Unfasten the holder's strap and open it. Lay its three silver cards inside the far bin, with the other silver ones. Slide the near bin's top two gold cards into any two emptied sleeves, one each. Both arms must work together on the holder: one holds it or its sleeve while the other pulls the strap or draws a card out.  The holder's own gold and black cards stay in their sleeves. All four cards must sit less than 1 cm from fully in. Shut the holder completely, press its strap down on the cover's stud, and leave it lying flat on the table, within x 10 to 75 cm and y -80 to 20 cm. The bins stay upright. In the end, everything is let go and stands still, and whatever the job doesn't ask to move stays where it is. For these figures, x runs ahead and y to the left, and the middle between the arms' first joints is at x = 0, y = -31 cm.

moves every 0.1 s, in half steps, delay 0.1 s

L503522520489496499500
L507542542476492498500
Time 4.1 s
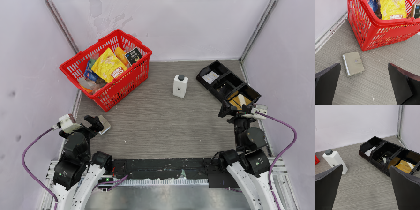C561 R577664346511490599598518491088 L417677329467519592587470538088

L508548549473492498500
L511556560472492496500
L512552561475492494500
L510538553484492492500
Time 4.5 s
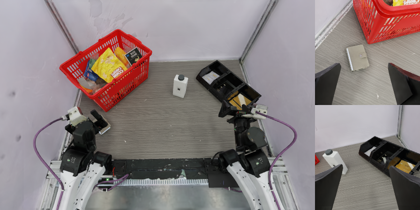C561 R577664346511490599598518491088 L417688335462537585586480547088

L508544552483490491500
L502554552481486489500
L499546544487486490500
L498556540483484491500
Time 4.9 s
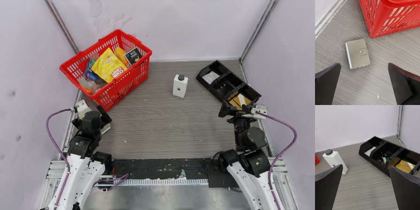C561 R577664346511490599598518491088 L418697342459550576583487554088

L497562538483484491500
L496554534487484490500
L492564529485484491500
L493562523487484490500
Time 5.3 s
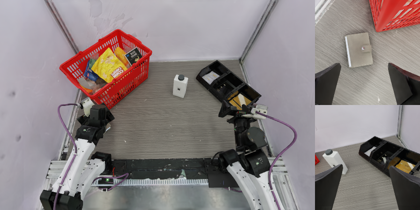C561 R577664346511490599598518491088 L418707345456560566580493559088

L490558520488484491500
L492538516494486492500
L494530515497488492500
L494524515499488493500
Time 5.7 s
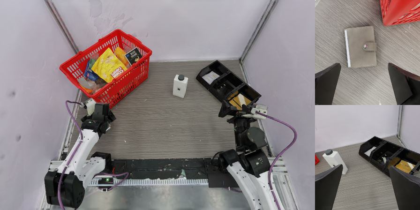C561 R577664346511490599598518491088 L417717346454569556577499564088

L493524513499488496500
L492526509496490495500
L493524508498490497500
L492518506499490496500
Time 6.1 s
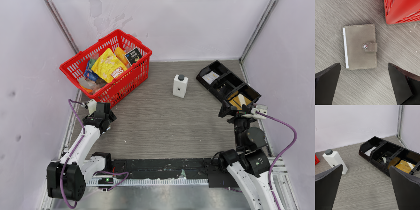C561 R577664346511490599598518491088 L417721347453572551575501566088

L493514508500492497500
L492514509500492497500
L493516508500492497500
L492512506500492497500
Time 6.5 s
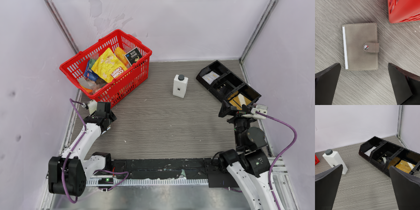C561 R577664346511490599598518491088 L416724347453574548573502568088

L494508505503494498500
L494502505504494499500
L495500504504494499500
L495498504504494499500
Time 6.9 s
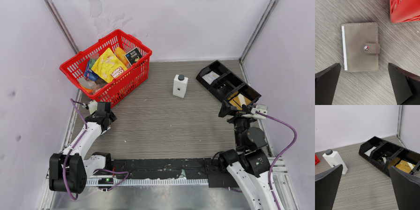C561 R577664346511490599598518491088 L416725348453575547573503568088

L495498504504494499500
L495498504
L496498501
L496498501
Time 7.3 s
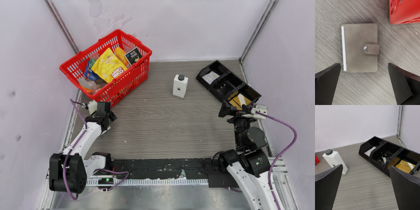C561 R577664346511490599598518491088 L416725348453574547572501570088

hold
hold
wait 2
L491516495
L484528492
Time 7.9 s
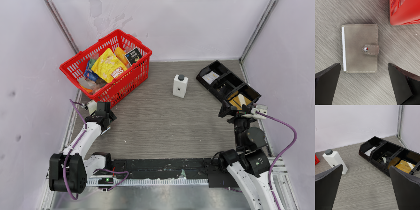C561 R577664346511490599598518491088 L416725348453574547571500570088

L483534491498498501500
L490530497
L501522507
L503522508
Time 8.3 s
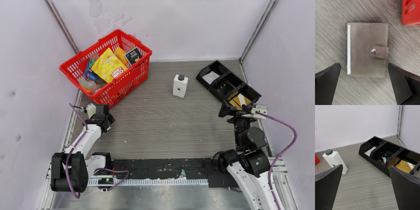C561 R577664346511490599598518491088 L413730346451574545568501573088

L502514506
L502512506
L502512506
L504518505
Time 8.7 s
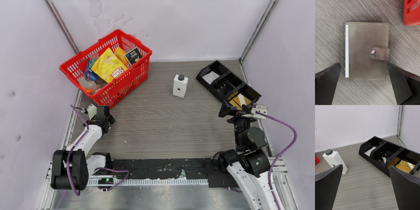C561 R577664346511490599598518491088 L413733347451574546568500573088

L504522502
L504516502
L504508505
L504502505
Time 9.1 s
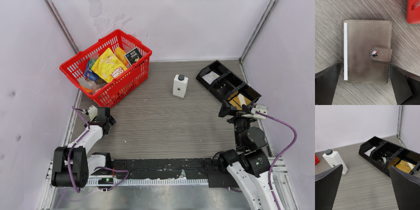C561 R577664346511490599598518491088 L413736346451574545568501573088

L504500505500506500474
L504502502500506500474
L504502502497506500481
L504502502497504500487
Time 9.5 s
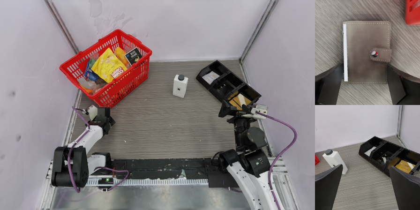C561 R577664346511490599598518491088 L413736347451574546569501573075

L503502500499504498487
L503502500499504498487
L504502499
L504502499
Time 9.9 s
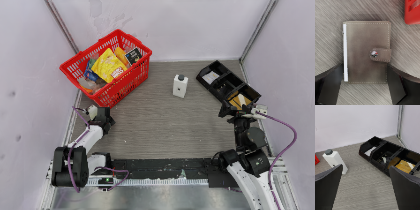C561 R577664346511490599598518491088 L413736347451574547570501572075

L504502499
L504502499
L504502499
L504502499
L504502499
hold
R477518510491488492494 L523498500500510500490
R453536521482476483494 L543494500500520500490
R434552529476466476490 L571494501500532500490
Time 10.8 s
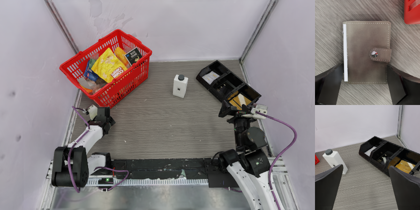C561 R577665347510490599598517491084 L414736347452574548571501570075

R422562533472458471493 L587494498500540500490
R437552523479466476495 L563494497498530501490
R442548517480466477493 L560494499501526502490
R441548515481466479494 L563492507502526503490
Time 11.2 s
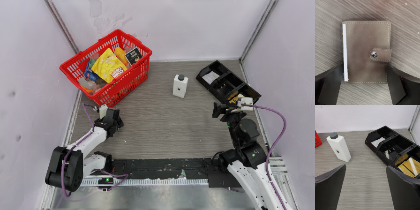C561 R568672351495503600600506505075 L427736347465575556585500553075

R444544513483468481500 L562492508502524503490
R440548511483466481494 L572492515502528503490
R441548508483464481494 L578492523503528500490
R444544506485464484495 L586490527502530496490
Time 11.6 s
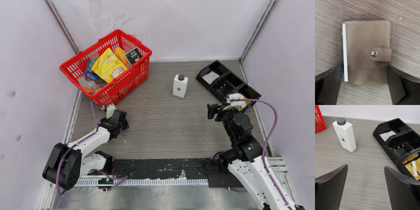C561 R561679353482514597598499518067 L435736347470574561591504540075

R444548503485464484493 L598490533502532493490
R442548500485462484493 L604488536503532490490
R443546498486462485495 L609488540504534489490
R444546496486462485494 L618488538504536489490
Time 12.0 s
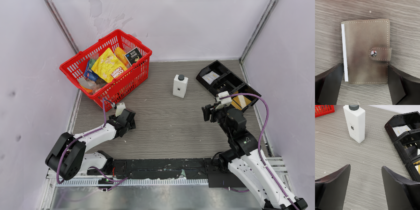C561 R553687354468527591593494535058 L447736350479574563597507524075

R444546493487462487494 L621488535505538486490
R444544490487462487495 L627490533505538486490
R442544487487460490493 L628490528505540486490
R443544486485460491493 L634490523503540485490
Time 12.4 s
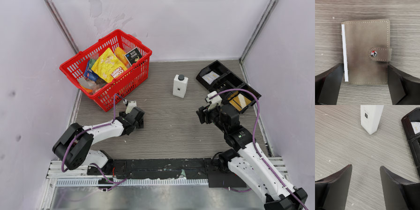C561 R546696352456539581586492550051 L460736353489574566599508507075

R445540484488460494495 L627490518503540485490
R445540482489460496493 L631490512501540484490
R500500500500500500500 L500500500500500500490
R500500500500500500504 L500500500500500500490
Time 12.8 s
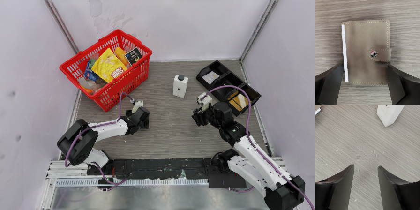C561 R541704350448550569578494563041 L469736355498574567600508495075

R507490502504504502506 L461502492500490497490
R500494500 L464502493498492501490
L471504495498492504490
L472504496498492507490
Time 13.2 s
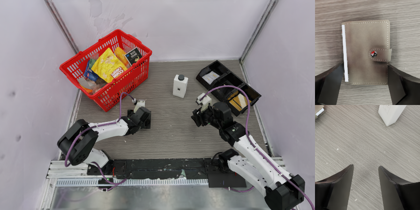C561 R541703350448548571578494562047 L468736354501574567600504495075

L474504495498492507490
L474504495499492508490
R485512494496490498487 L488484497498494507490
R470524488493478498487 L503464498498496507490
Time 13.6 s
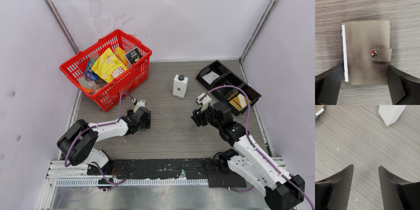C561 R541703350448548571578494562045 L468736354501574567600503495075

R458534482490470497490 L535462496498508507490
R450536478490464497500 L570462502501520502490
R454528480493466498500 L586464510508524497490
R453522481496464501500 L602470515508530494490
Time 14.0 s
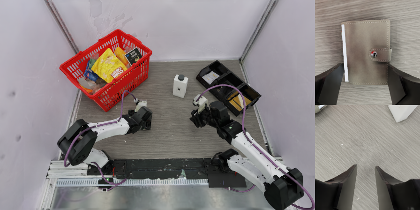C561 R538708348443555562572497569034 L470734351500578563599508491075

R453516481497464502500 L608472515508534491490
R454516483498466504500 L609470520509532488490
R463508485501474504500 L619468519510536487490
R474496492505482504500 L627466521511538484490
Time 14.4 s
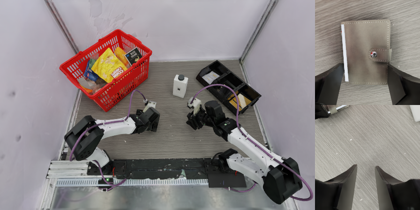C561 R533713345436559550562501579034 L481735350509579560596508475075

R481490495506486505500 L624466520511538484490
R485492497505490504500 L629466519509538483490
R485492497505490504500 L622468520509536483490
R486494498505492504500 L617468518511534481490
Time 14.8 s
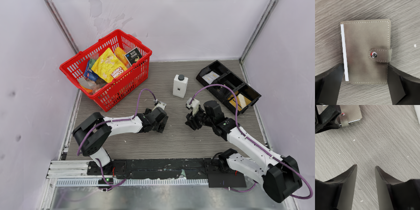C561 R532713345435558549560500580034 L493736350519580557591507460075

R489494499505492504500 L601466516511528481490
R492496499 L591472513511522481490
L588476513509516483490
L587480514509514483490
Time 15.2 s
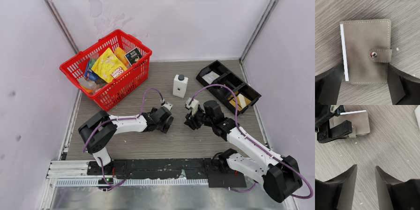C561 R530712345432556548557499582034 L499736351524580555587507452075

R502504499 L583482512509512483490
R502504499 L574486511509510483490
L567486509508508484490
L563492509508508484490
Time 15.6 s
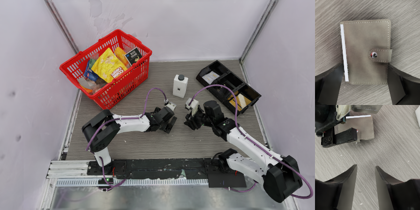C561 R530712345432556547557499582034 L502736351526579555586507450075

L562498508505506484490
L558504506505506484490
L558504506505506484490
L556504507505506484490
L556504507505506484490
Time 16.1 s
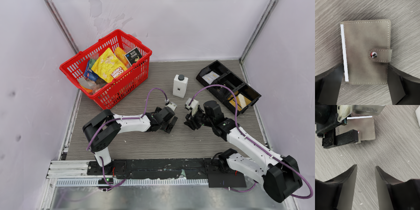C561 R530712345432556547557499582034 L503736351527579556586507449075

L555504506503506485490
L554504504503504485490
L554504504503504485490
L554504504503504485490
L555504506503504485490
L555504506503506485490
L554504504503504485490
L554504504503504485490
L551490506503504485490
L549478508503504485490
L547466509503504485490
L544452511503506485490
L544454511505504486490
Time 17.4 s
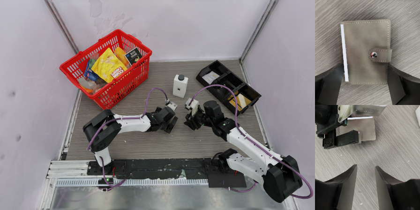C561 R530712345432556547557499582034 L504736351528579555585506448075

L541456511506504485490
L540458512507502487490
L541458514509502485490
L541458514509502485490
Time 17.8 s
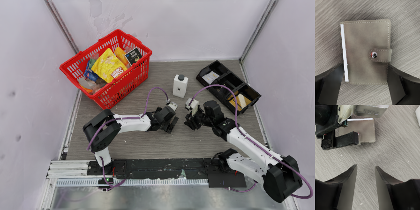C561 R530712345432556547557499582034 L504736351529580553585505447075

L541458514509502485490
L537460515507502487490
L527468512507502489490
L516480505505502494490
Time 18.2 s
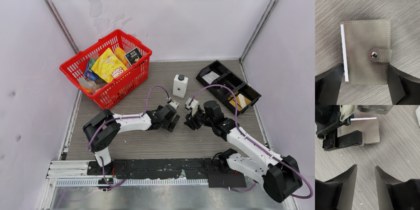C561 R530712345432556547557499582034 L507733352531578555585503447075

L510488500
L507490502
L505490504
L504490505
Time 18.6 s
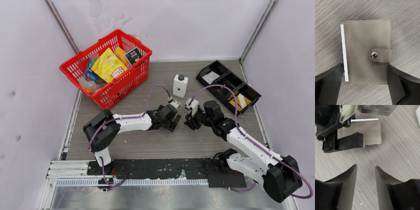C561 R530712345432556547557499582034 L509732352533577555584503446075

L501492504
L500496503
hold
L498504501
